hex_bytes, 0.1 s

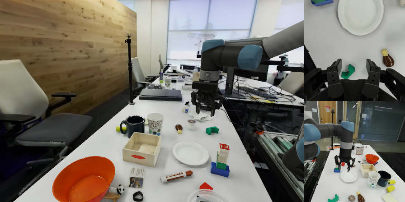R 244 269 612, 6 100 8, -85 1 52, 50. Camera 437, 0 34 94, 100 -1 0

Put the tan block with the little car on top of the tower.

6F88E082C80A7B988B6A4
